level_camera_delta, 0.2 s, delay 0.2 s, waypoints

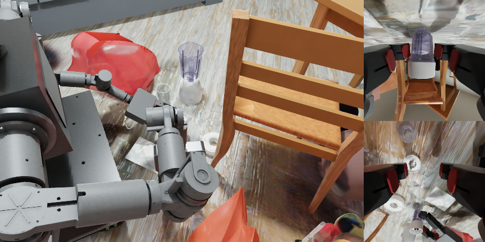R -12 1037 533, -2 100 1, -99 -2 -11, 106. L -14 1110 920, 86 45 -22, 27 -5 96, 52. Camera 1179, 0 76 65, 100 0 0

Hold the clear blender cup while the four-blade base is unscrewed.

R500500500499501500499 L502468501499500500489
